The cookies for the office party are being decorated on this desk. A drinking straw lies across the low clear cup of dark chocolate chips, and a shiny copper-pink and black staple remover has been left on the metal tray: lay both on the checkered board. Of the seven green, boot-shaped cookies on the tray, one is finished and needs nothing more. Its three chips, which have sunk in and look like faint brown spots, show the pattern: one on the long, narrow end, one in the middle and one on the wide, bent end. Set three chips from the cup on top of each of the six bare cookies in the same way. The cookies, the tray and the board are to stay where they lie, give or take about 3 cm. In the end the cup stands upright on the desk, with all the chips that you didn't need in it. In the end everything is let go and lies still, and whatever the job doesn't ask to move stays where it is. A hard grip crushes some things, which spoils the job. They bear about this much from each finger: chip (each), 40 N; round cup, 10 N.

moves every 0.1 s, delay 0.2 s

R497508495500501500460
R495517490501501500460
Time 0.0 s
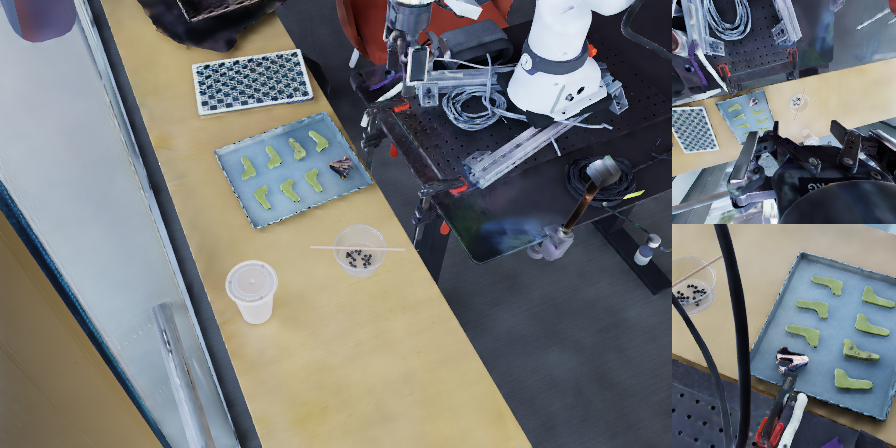C554 R524709480495598480523482404087e626601543

R488535479502503499460
R484552470504505498460
R479567461505508497466
R475575455507510496476
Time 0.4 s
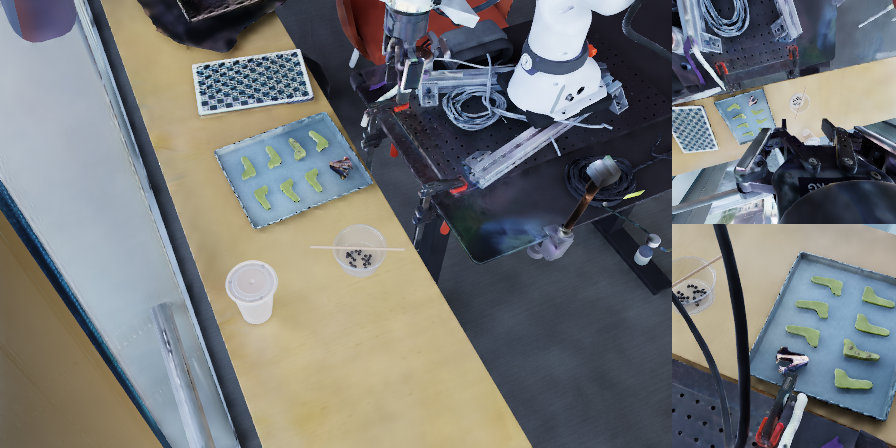C554 R522715477494598482522484404054e619600539

R471580452508511495486
R468581451508512495500
R467583452508512495500
R467584453508512496500
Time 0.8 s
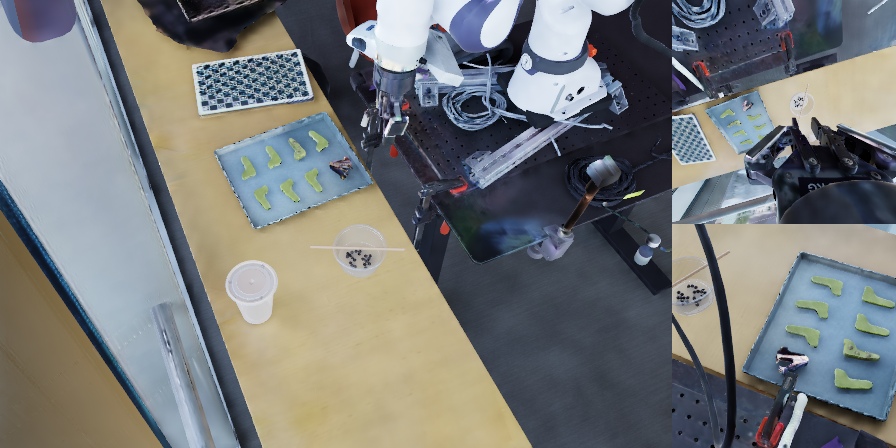C554 R517736466496599490512490401029e598602525

R469585456507511496500
R471585460506511497500
R475576469505508498500
R478567477504506500500
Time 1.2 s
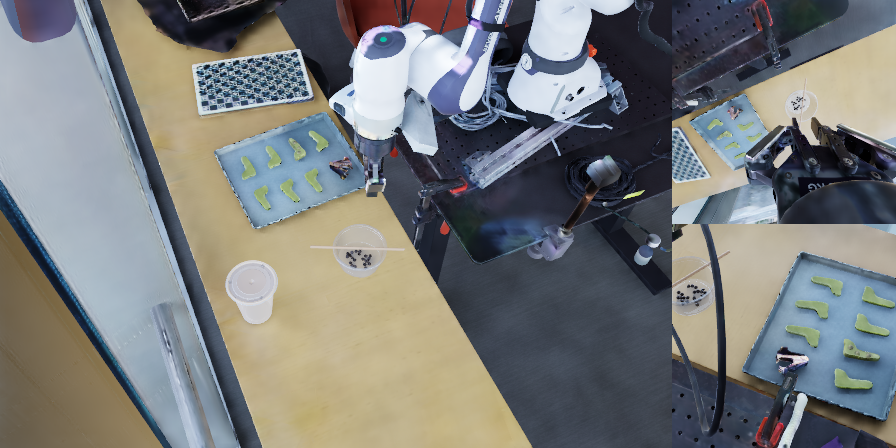C554 R511759454500600497501497400029e575612511

R483550486503503501500
R487536492502502501500
R490522496
R492512498
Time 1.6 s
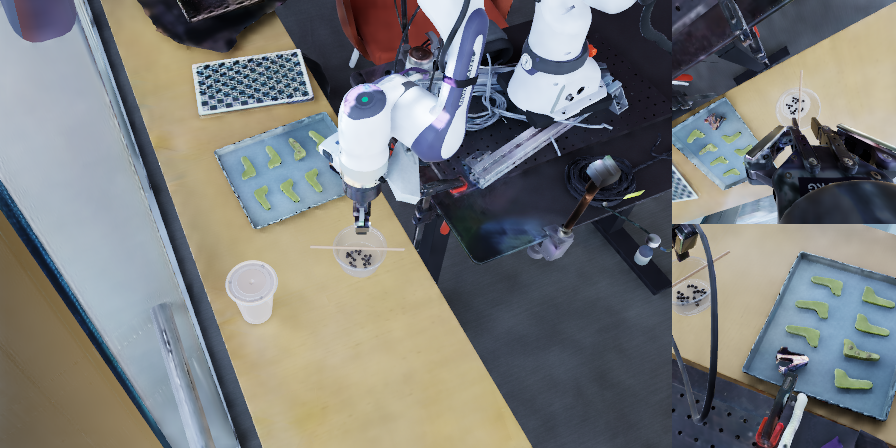C554 R508777449501600499497499400029e563624501

R493507499
R495504499
R496503500
R496502500
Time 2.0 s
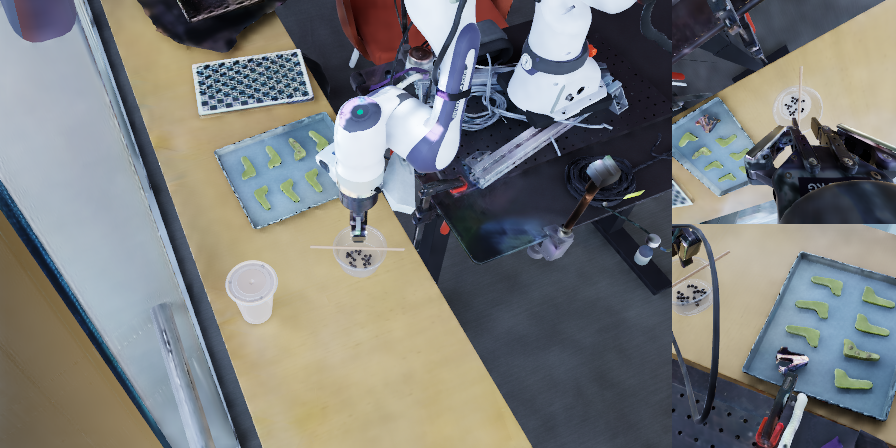C554 R507780448502600499497499400029e560627499

R496502501
R496502501
R496502501
R497501500
R498501500
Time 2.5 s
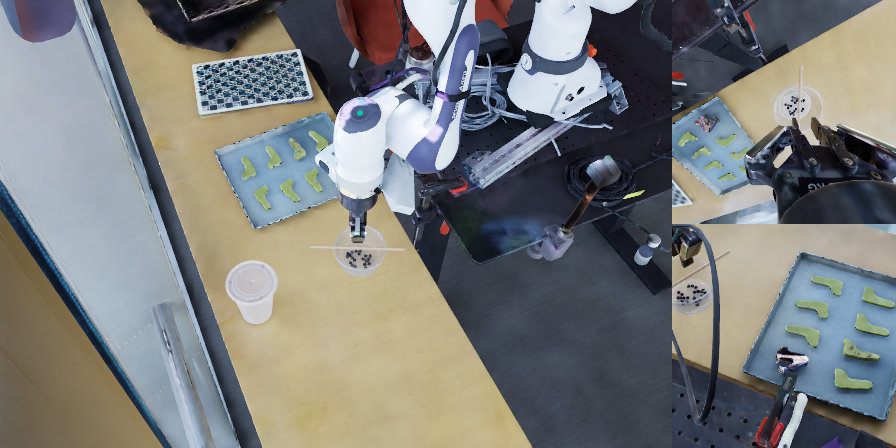C554 R506780448501600500496500400029e560627498

hold
hold
hold
hold
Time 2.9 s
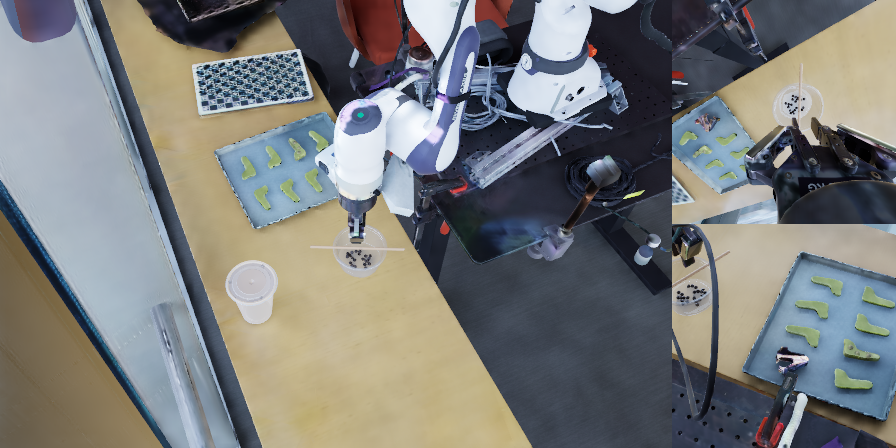C554 R506781448500600500496500400029e560628498

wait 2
R501509500500499500500
R501518499500498500500
R501527500
R500533499
R499530499
R498526499
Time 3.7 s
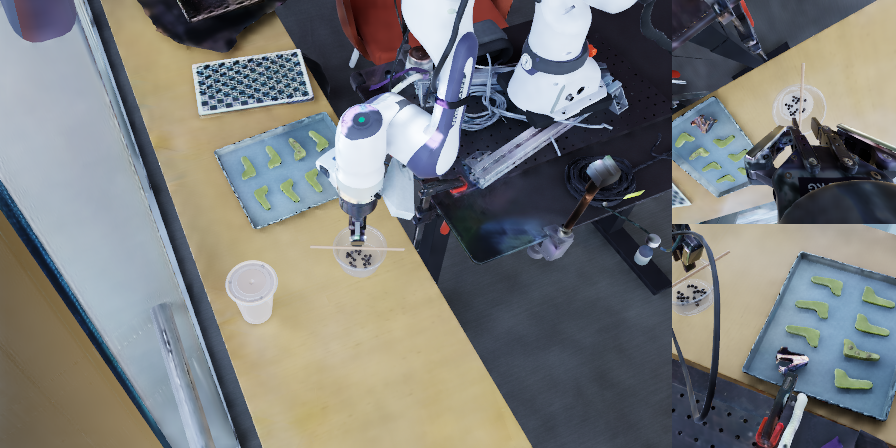C554 R506786449500600500497500400029e558631496

R498517498
R498511498
R498505498
R498502499
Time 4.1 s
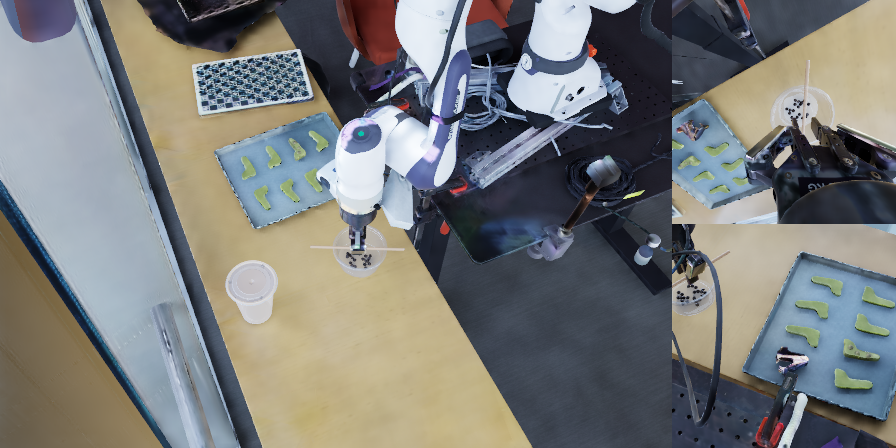C554 R506793448500600500497500400029e556636494

hold
hold
R500501500500500500471
R501501500500499500471
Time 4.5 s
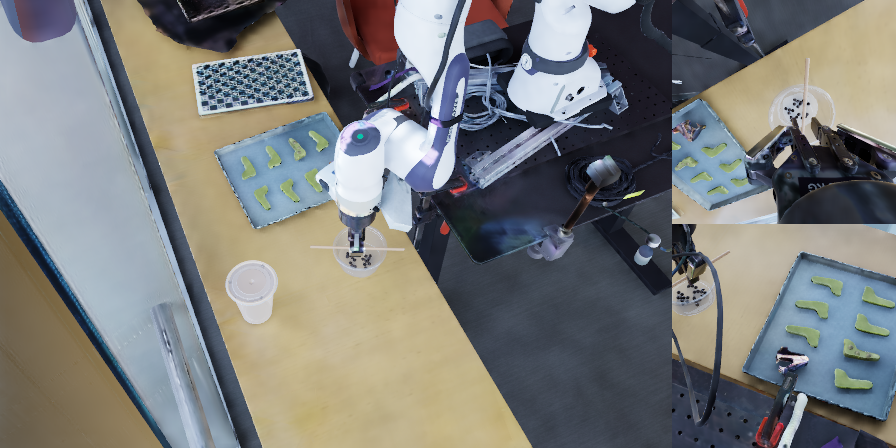C554 R506793448500600500497500400029e556637494

R501501500500499500474
R500500500500500500484
R500500500500500500494
hold
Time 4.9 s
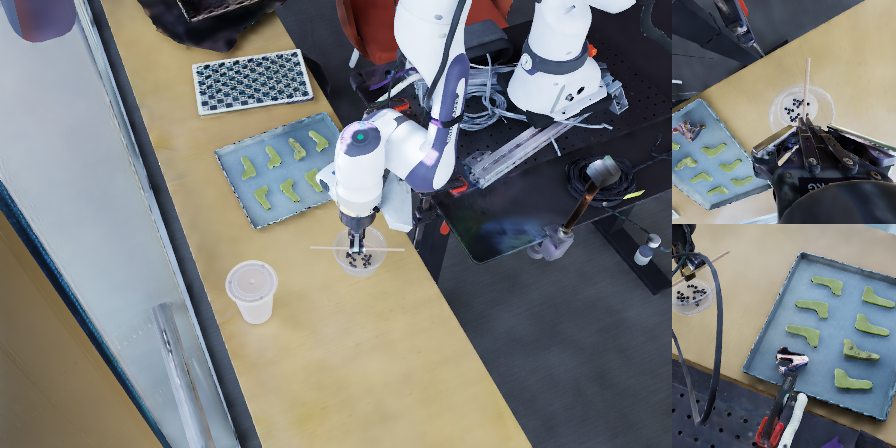C554 R506794448500600500497500400005e556637493

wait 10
R500490500
R500481500
R494467516
R488455532
R480459560500499499496
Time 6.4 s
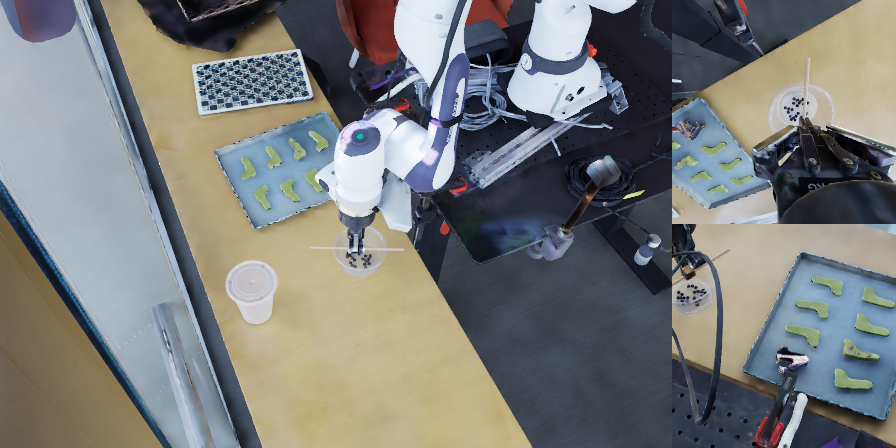C554 R504792448499600500497500400004e556635495

R476466582501498498496
R475478596501497497496
R475487599501496497496
R476492595500496497496
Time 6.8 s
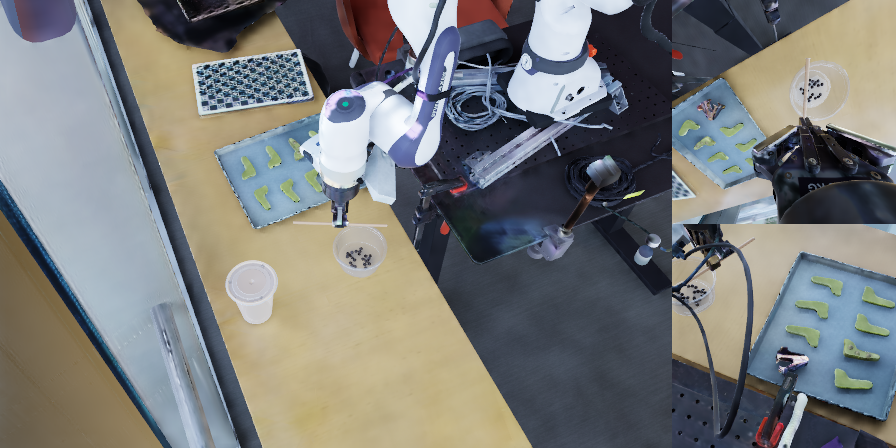C554 R494784465497600500498500400004e555630504

R475494590500495497496
R474494587499494498496
R473494585499493498496
R471494584499493498496
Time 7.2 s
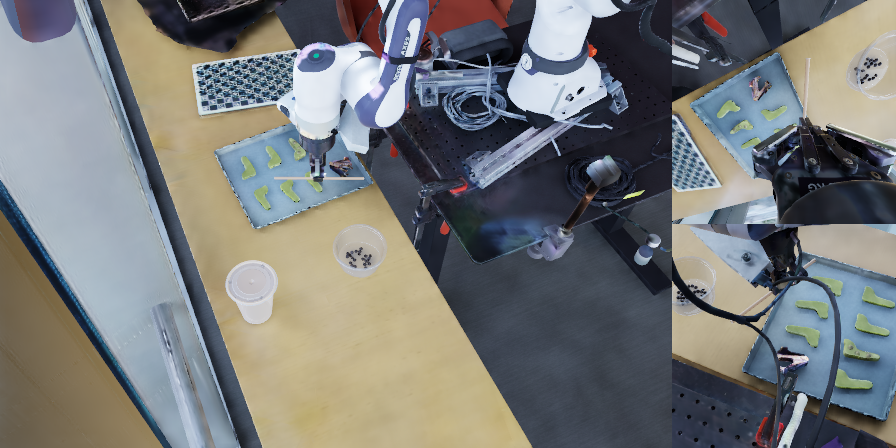C554 R483784495499600501502501400004e550628518

R467495582499493498496
R466498581499493498496
R465501580499493498496
R464503580498494497496
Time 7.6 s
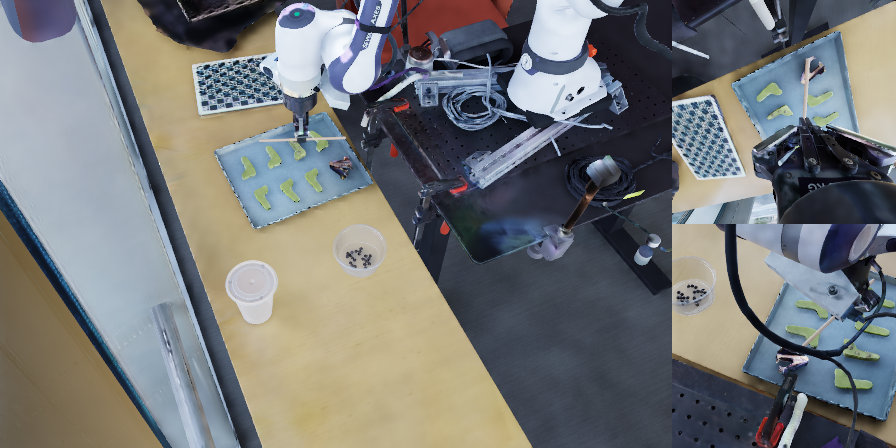C554 R473782523498600501508501400004e547629531

R463505580498494497496
R461505580498494497496
R460506579498494497496
R459506579497495498496
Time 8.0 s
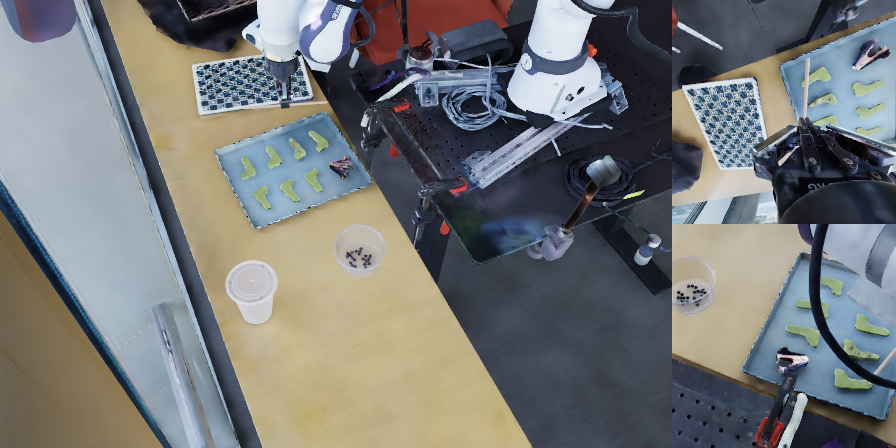C554 R462782550498600502513502401004e544634543

R458507579497495498496
R457512579496496498496
R456518578496497498496
R462533563496499498496
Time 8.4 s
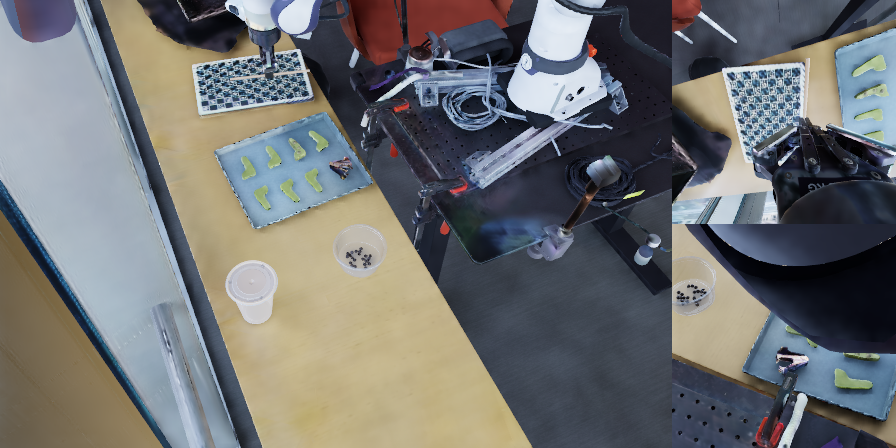C554 R451783576499600503518503402004e540644554

R467547549496499499496
R477550527496500499496
R484547511496500499496
R489534501496500499496
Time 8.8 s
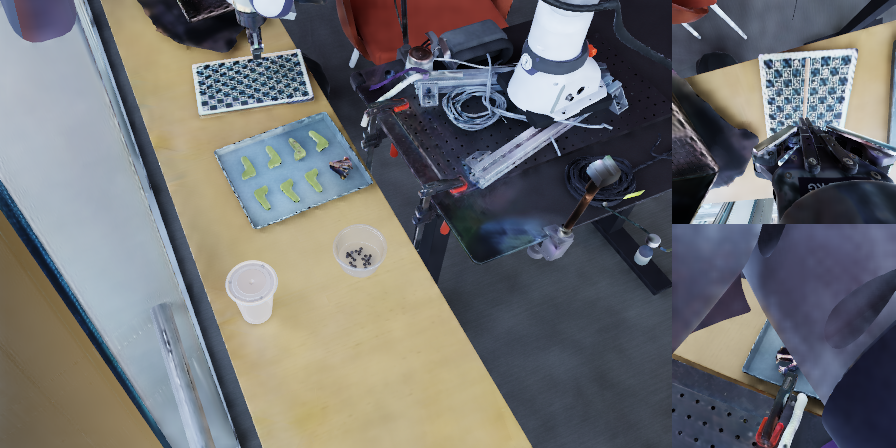C554 R443792595500600503519503402004e537658562

R492520498497500500496
R494508499497500500496
R496501499497500499496
R498498499497500499496
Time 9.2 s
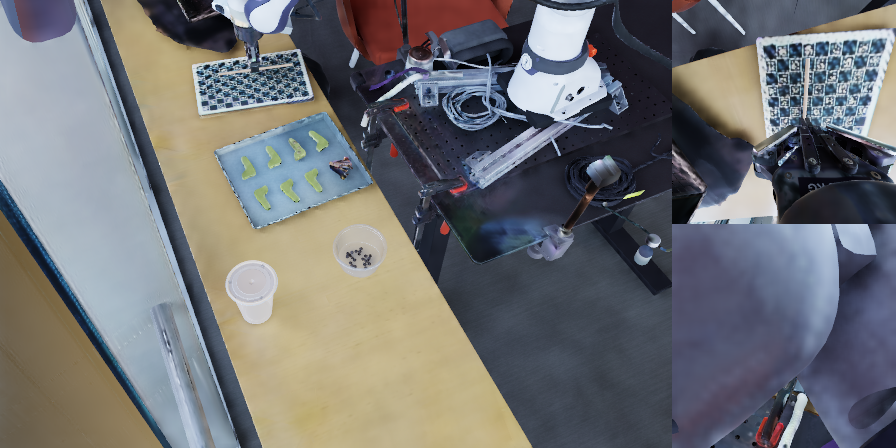C554 R441802595499600502520502402004e535669563

R500498498497500499496
R501500498497500499496
R502502497497500499496
R501503498497501499496
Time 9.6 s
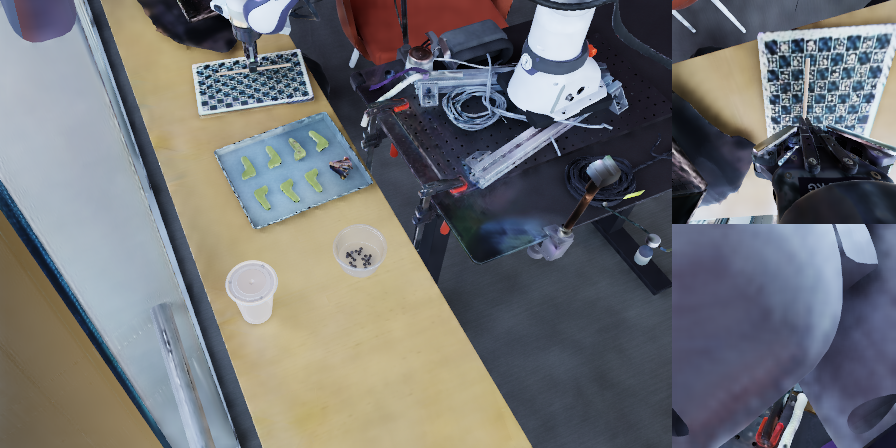C554 R440801595499600502520502402004e534670563

R501504499
R501503500
R501502501
R501501501
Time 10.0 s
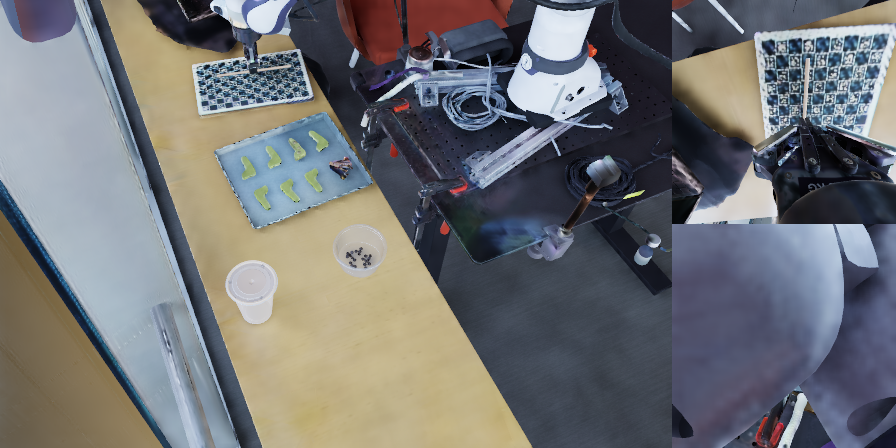C554 R440802595500600501519501402004e534670563

R500501501
hold
hold
hold
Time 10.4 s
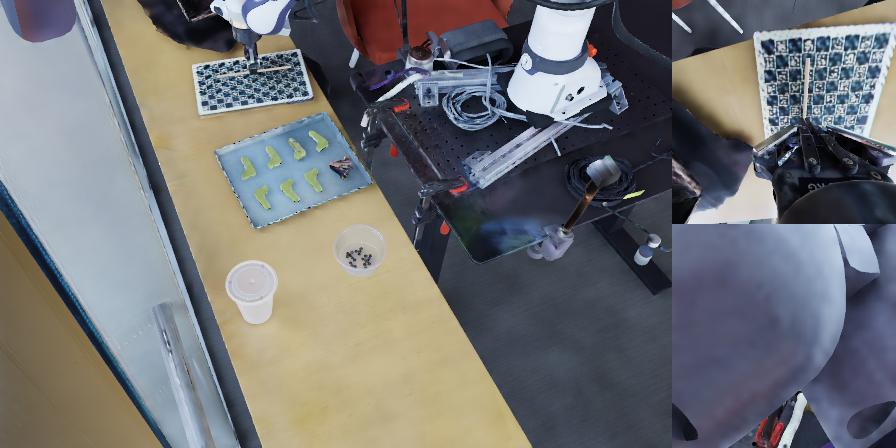C554 R440803595500600501519501402004e534671564

hold
hold
hold
R500500499500499500526
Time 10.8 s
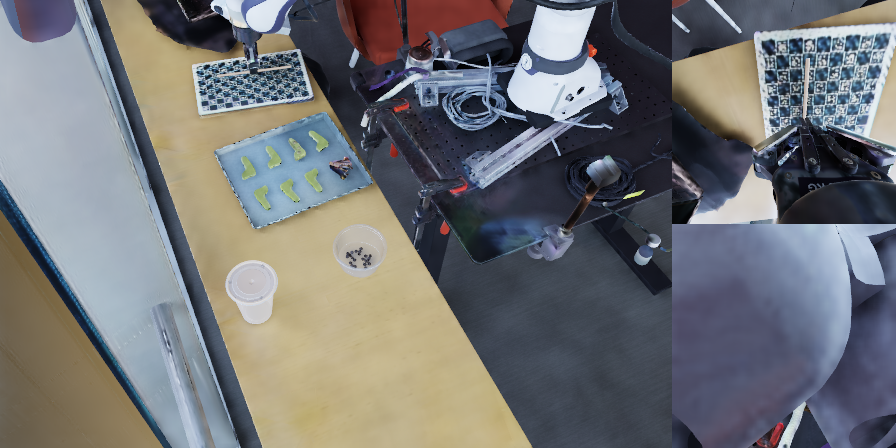C554 R440803595500600500519500402004e535671564

R501499500500500500526
R501499500500500500524
R501498500500500500515
R501489500500500500505
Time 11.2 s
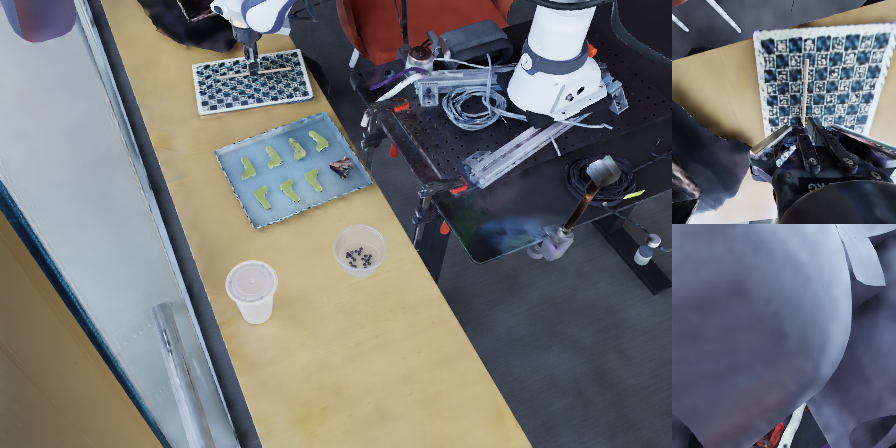C554 R440803595500600499519499402025e535671564

R501479500
R505458495
R510439489500502499500
R527435469500506499538
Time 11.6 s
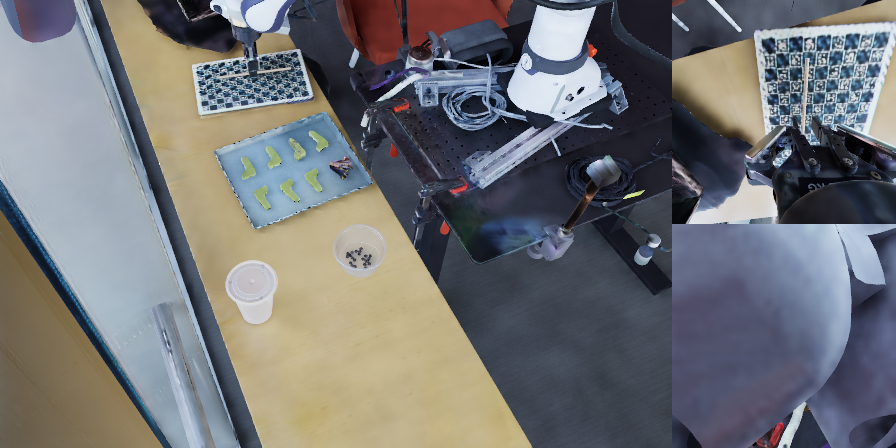C554 R439800595499600500519500402030e535668564

R544439451500510498538
R560457434501514497535
R569472425501517498525
R574484424502520499516
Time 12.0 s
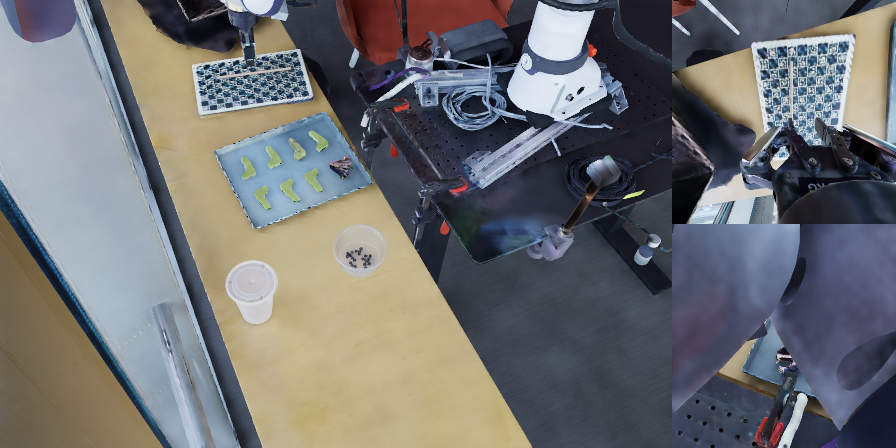C554 R442785585500600498514498401052e537654560

R575489428503522500507
R575489433503524501500
R572487435503524501500
R570485435503524501500
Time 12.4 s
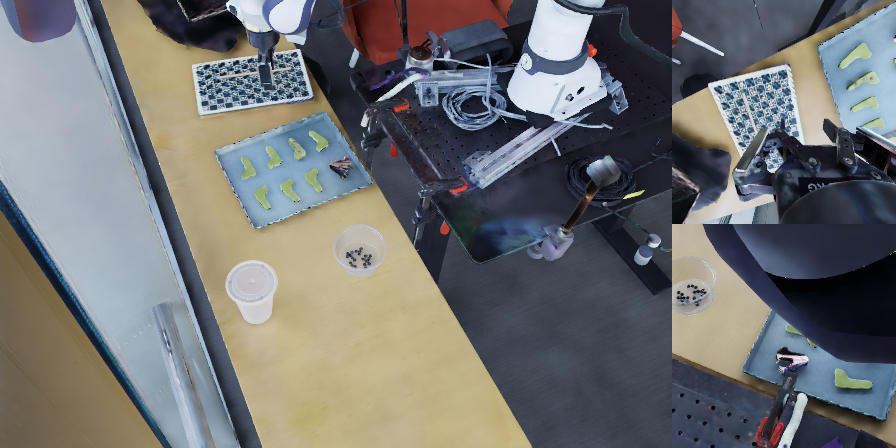C554 R458785561502600497496497400068e542639549

R568484435503524502500
R567484435503523502500
R566484436503522502500
R564485438503519502500
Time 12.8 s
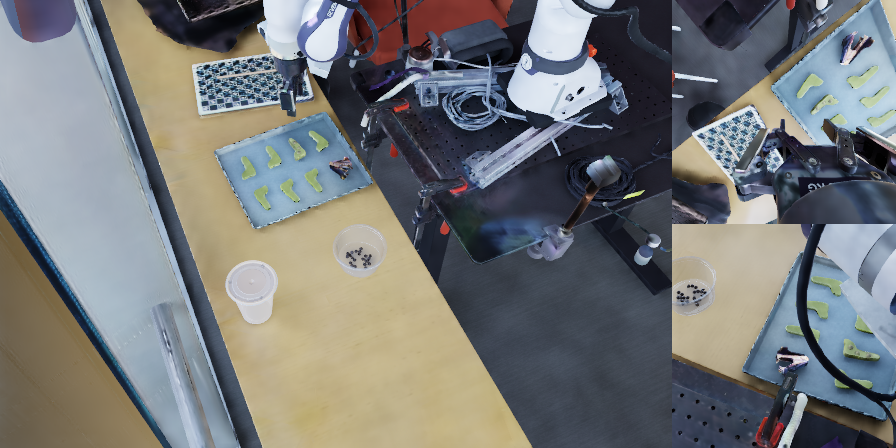C554 R475785539502600498474498403068e546630537

R561485440502517503500
R553489450502512503500
R545492461502508503500
R532496477502506503500
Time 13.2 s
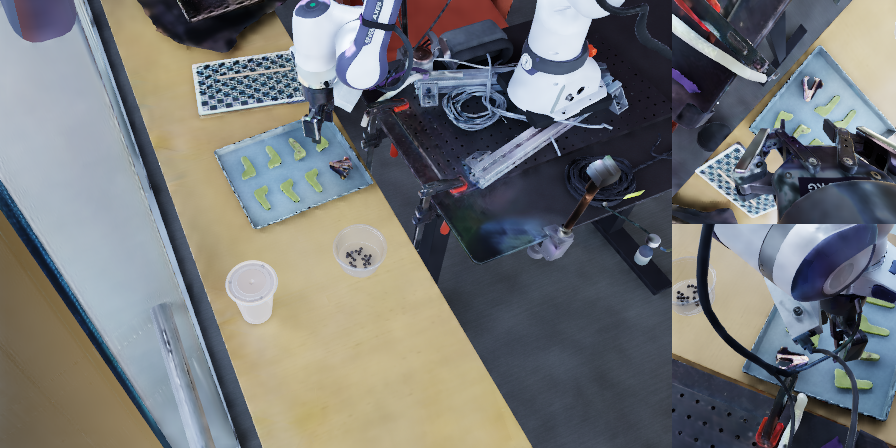C554 R491784517503600499461500408068e551625525

R522500489501505503500
R513500499501504503500
R507501504501503503500
R504501505501503503500
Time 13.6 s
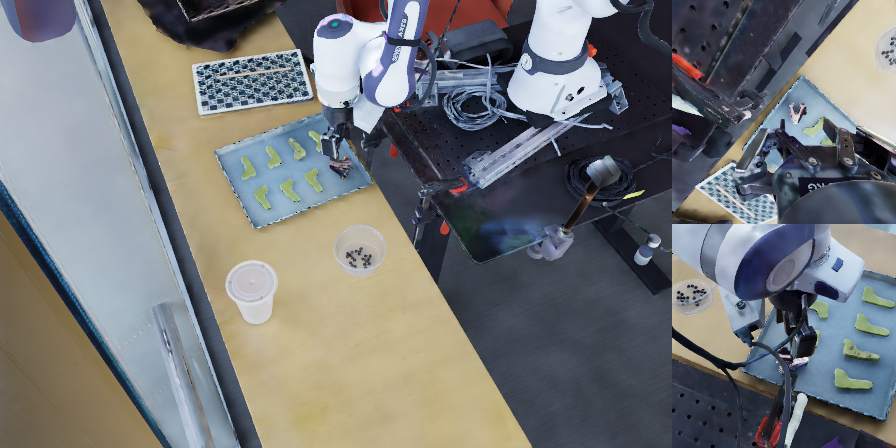C554 R499786510503600499459501409068e554624520

R503501504501503503500
R503500504501503503500
R503499504501503503500
R502498504501503503500
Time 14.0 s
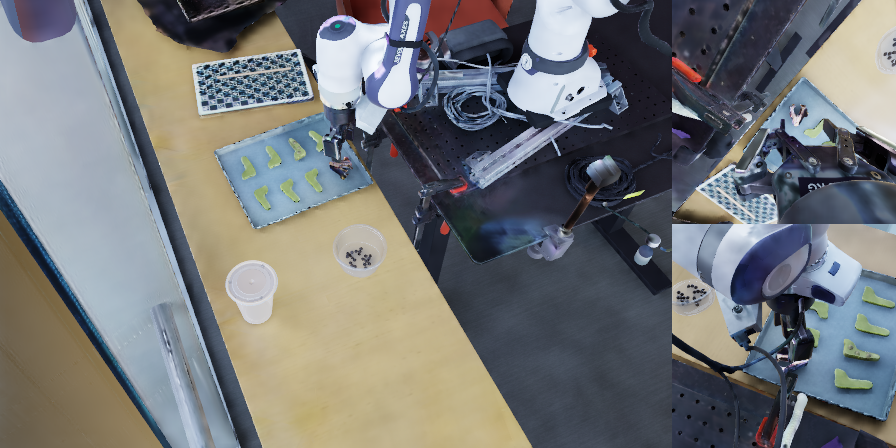C554 R499786510503600499459501409068e554624520

R502498504501503503500
R503498503501502502500
R503498502
R502497501
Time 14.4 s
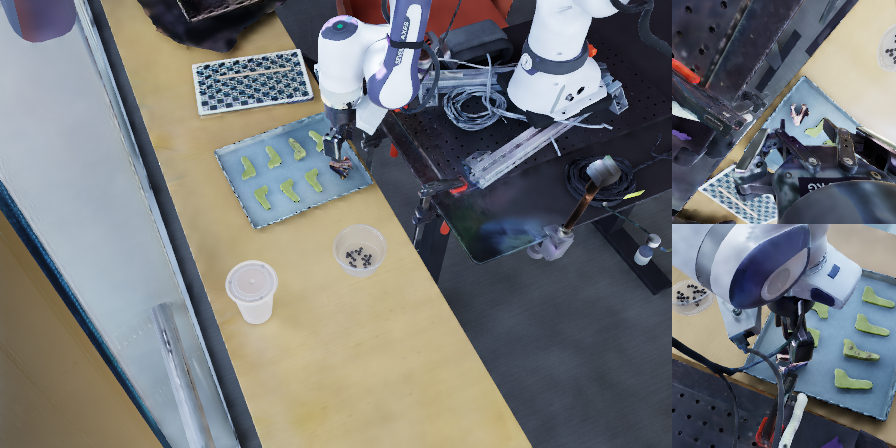C554 R499787511501600500457500410068e553624519

R501497500
R500497500
R500497500
R500497500
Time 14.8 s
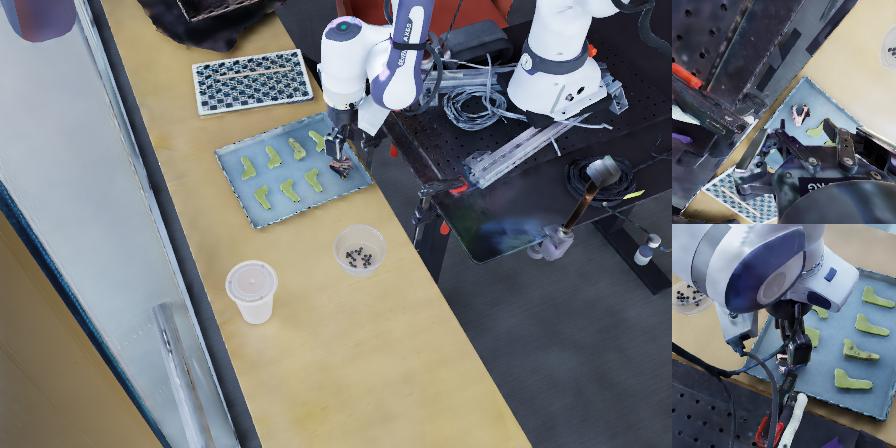C554 R500787511500600500456500410068e554624519

R500497500
R501498500
hold
hold
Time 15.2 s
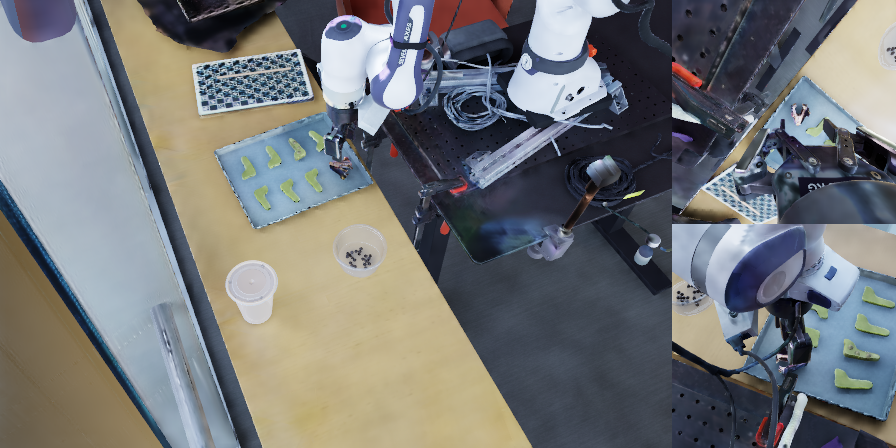C554 R500786511500600500456500410068e554624519

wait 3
R501513501
R502525502
R501538502
R499548501
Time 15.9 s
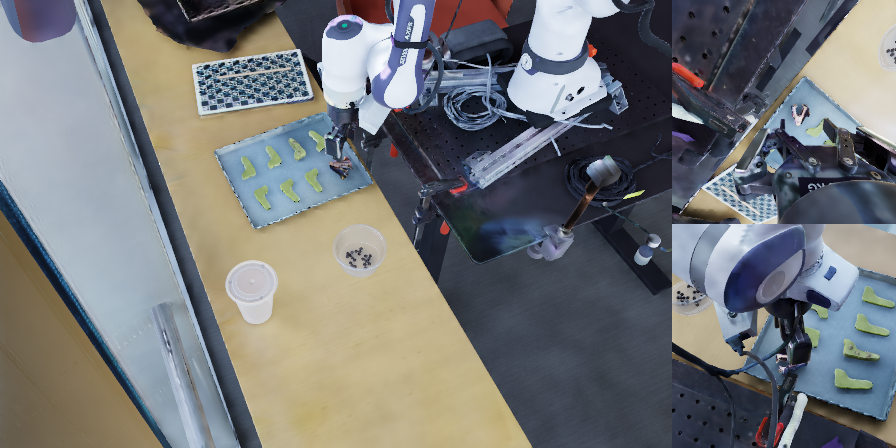C554 R501787511501600500457501410068e553625519

R495547500
R492542498
R490532497
R490523496
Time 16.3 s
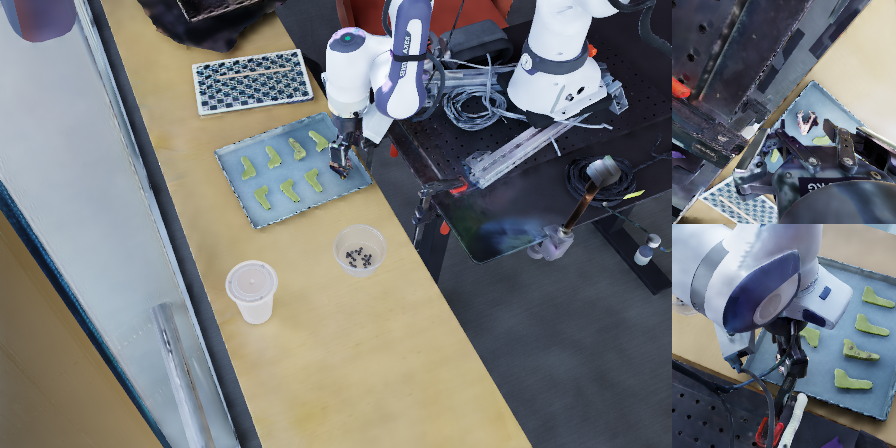C554 R503796512501600502457502410068e549630517

R490516496
R491513496
R492511496
R493511496
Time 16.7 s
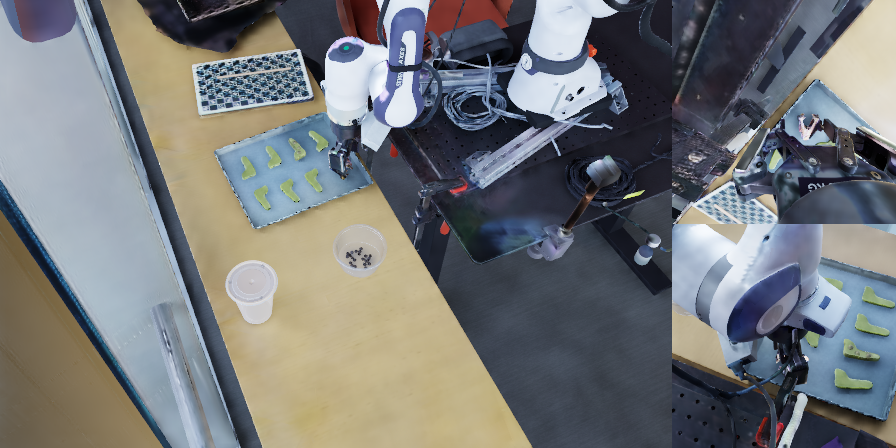C554 R502799512501600502457502410068e546634517

R494511496498501502460
R494511497498501501460
R495511498498501501460
R496508499499500501460
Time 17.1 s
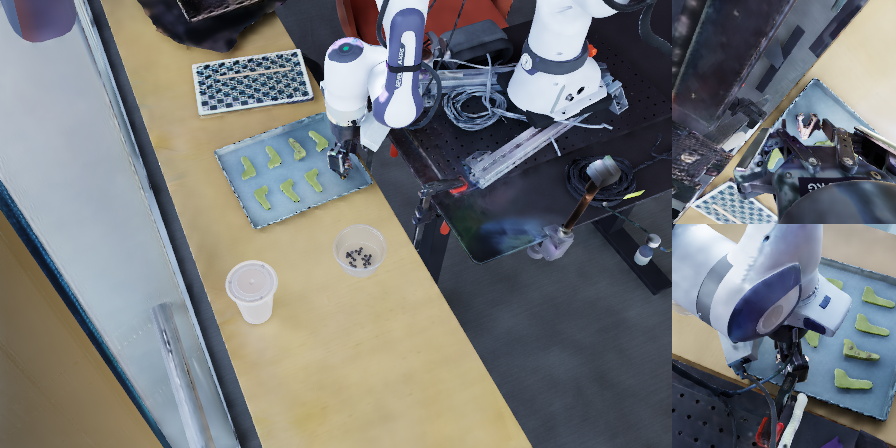C554 R501800512500600501457501410054e545634517

R497505500499500501460
R499502499500499500465
R501501499500499500473
R501501499500499500473
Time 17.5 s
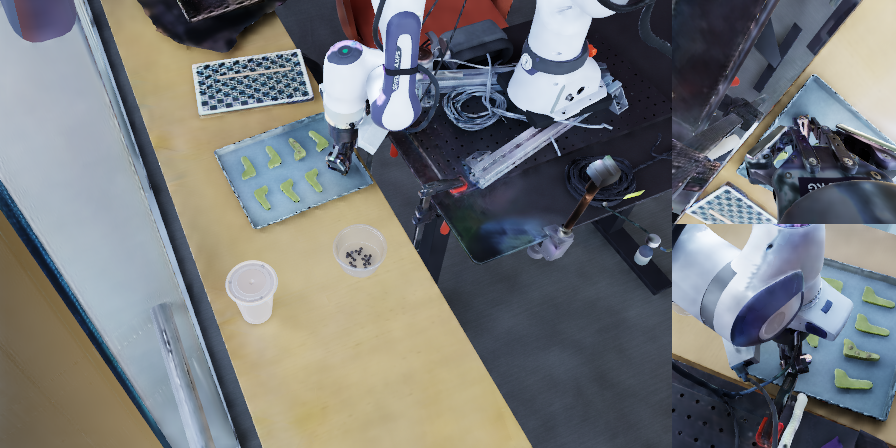C554 R500802512500600500456500410027e544636518

R501501499500500500473
hold
hold
hold
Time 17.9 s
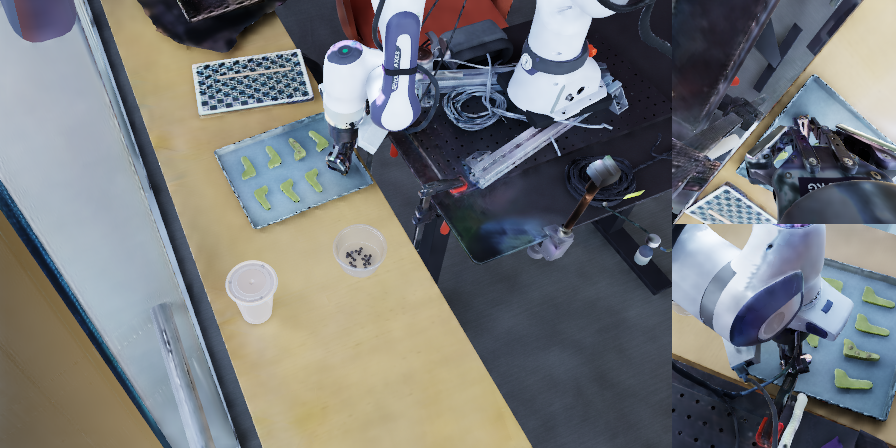C554 R500802512500600500456500410027e544636518

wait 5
R501492499
R501483499
R496464506500499500490
R490446512500498499490
R474444534501495499490
R462447556501493498490
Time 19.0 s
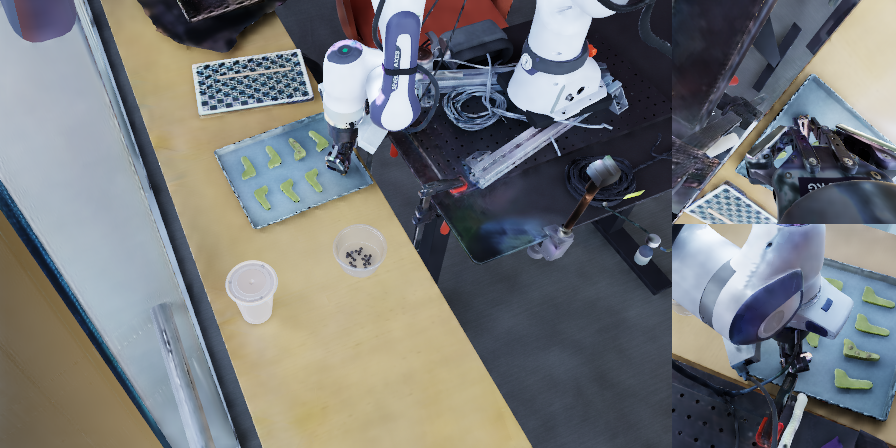C554 R498800511498600499457499410027e545634520

R452462573501490498490
R446476582501487498490
R444488583501486498490
R442495580501485497490
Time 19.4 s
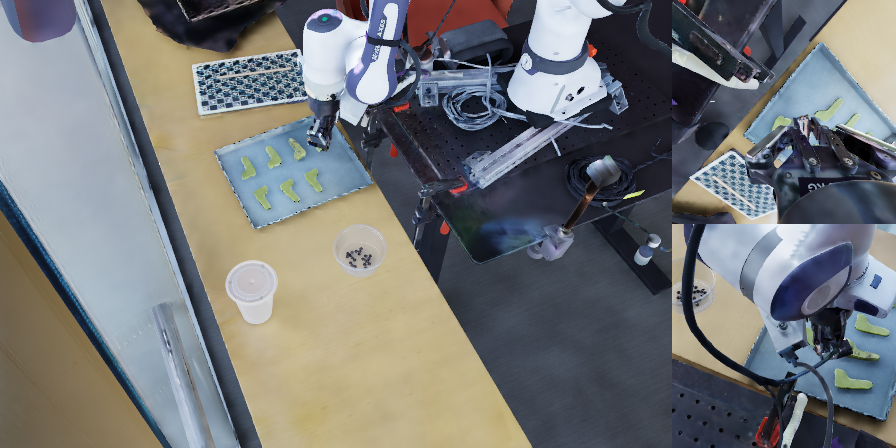C554 R484789527498600499465499406027e547630528

R441500575501485497490
R438502572500485497490
R437505571500486498490
R436506572500488498490
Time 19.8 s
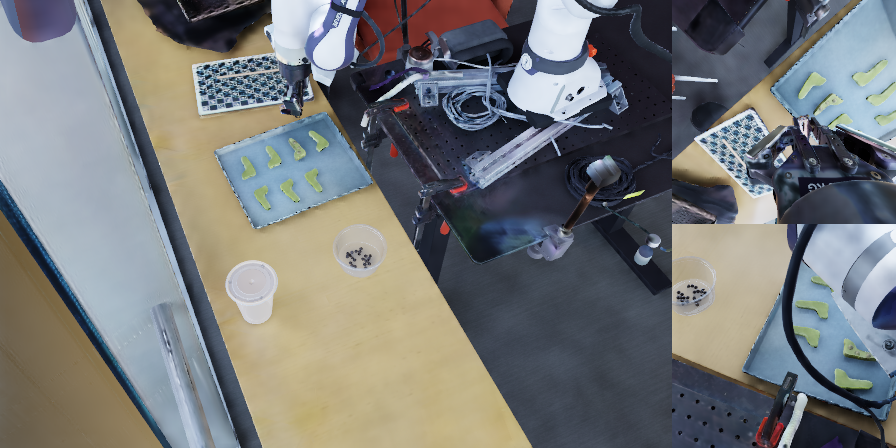C554 R468788550498600500478499402027e543636540

R442511567501492498490
R448516561501495498490
R461519545501497498490
R472520532501498498490
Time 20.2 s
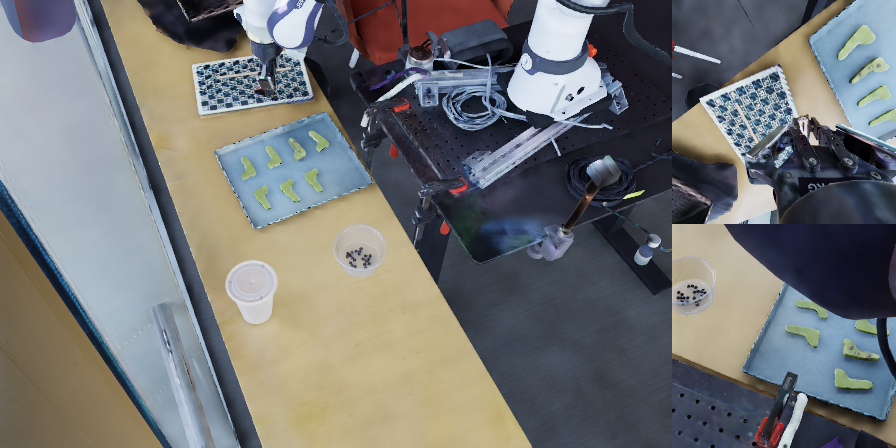C554 R451791569498600499487498401027e537648550

R483515520501498498490
R490509513502499497490
R495500510502499497490
R497493509502499497490
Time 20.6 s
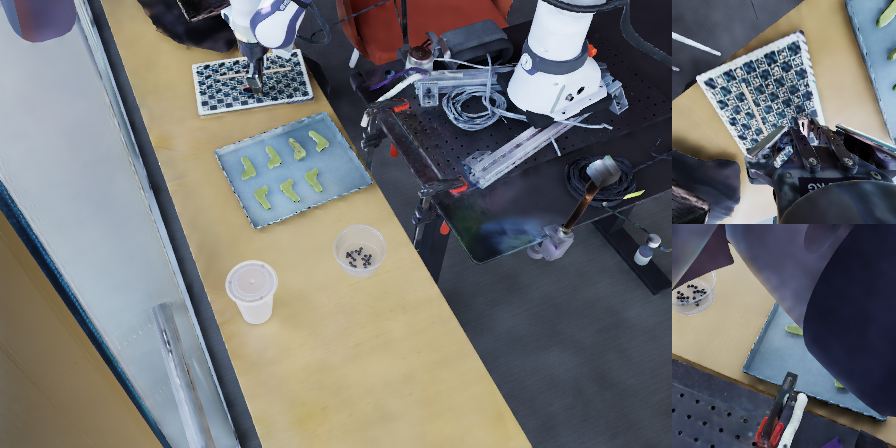C554 R445800575498600498488498401027e534658553

R500492509502499497490
R502492509502499498490
R502494509502499498490
R503495509502499498490
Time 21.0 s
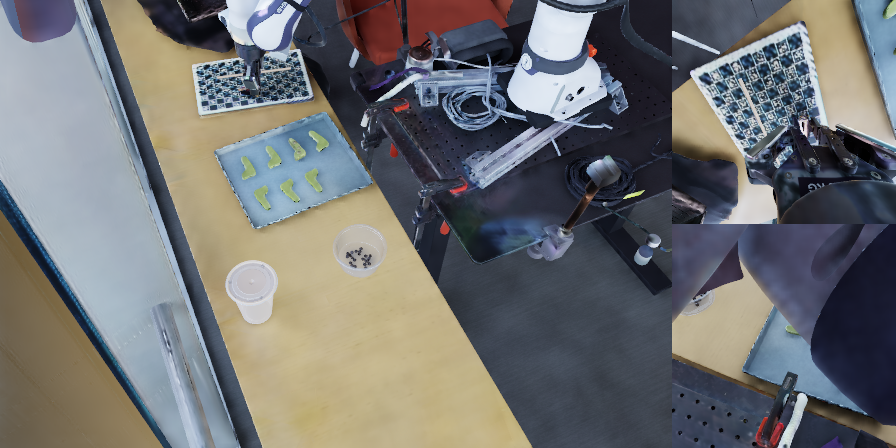C554 R443800575498600498489498401027e533661553

R502496508
R503497508
R503497508
R503498508
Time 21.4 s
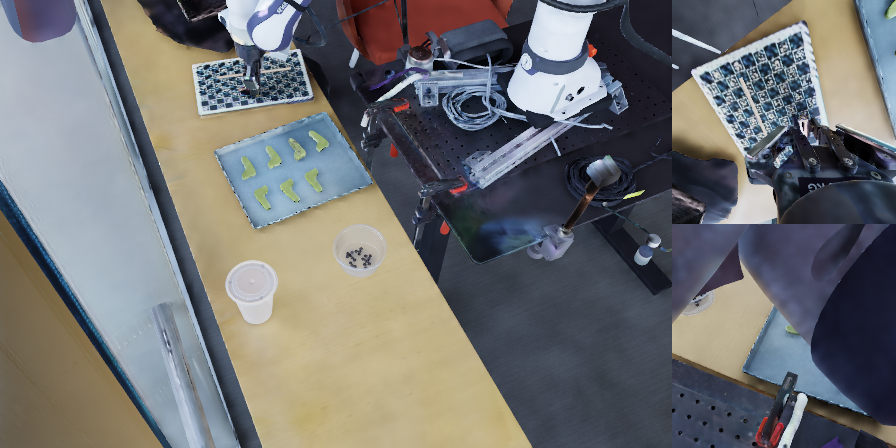C554 R443800575498600499489499401027e533661554

R503498508
R503498508
R503498508
R503498508
R503498507
R502498506
R501498503
R500498501
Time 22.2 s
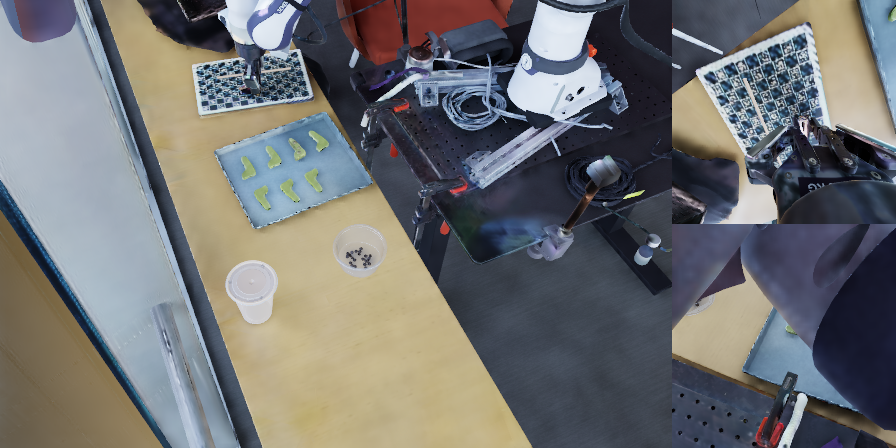C554 R444800577499600500490499400027e533661554

R499498499
R499498498
R499498498
R499498498
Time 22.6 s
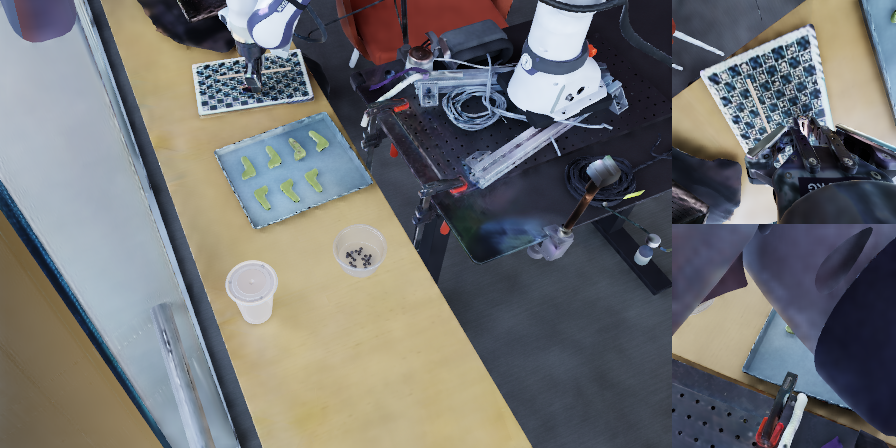C554 R444800578500600500490500401027e533661554

R499498498
R500498498
hold
hold
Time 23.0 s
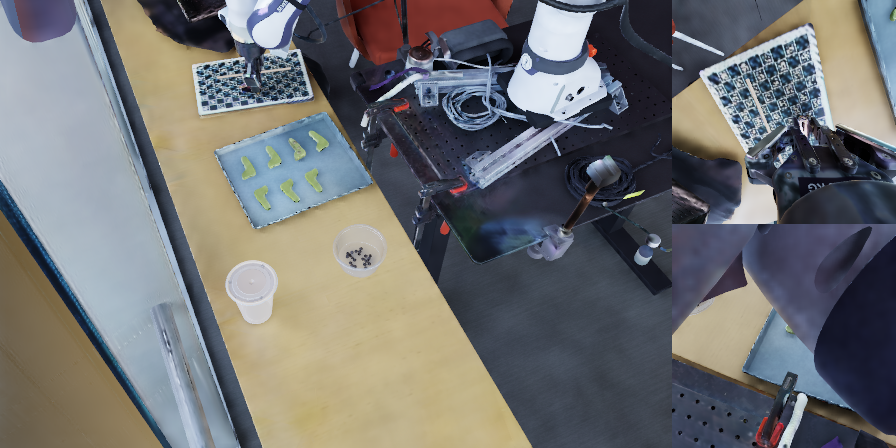C554 R444800577500600500489500401027e533661554

hold
hold
hold
R501499501500500499540
R501499501500500499540
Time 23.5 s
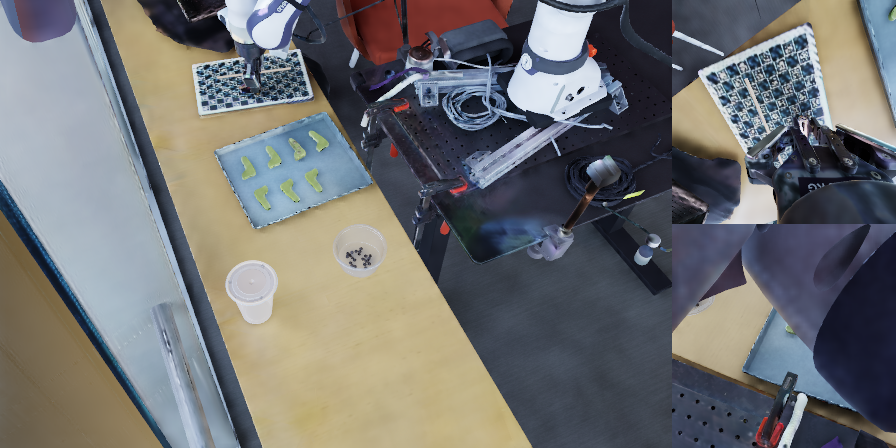C554 R444800577500600500489500401027e533661554

R501498501500500500540
R500498501500500500532
R500498501500500500523
R500498501500500500513
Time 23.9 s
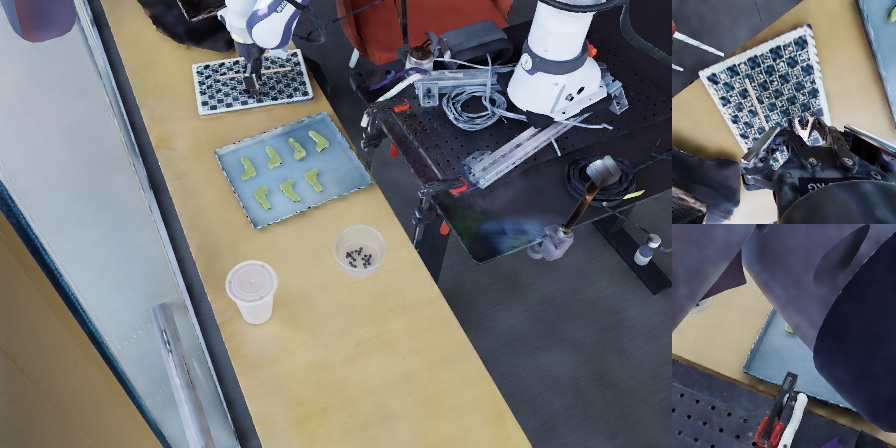C554 R444800577500600500489500401055e533661554

R500489500
R501479500
R504459493
R509442487
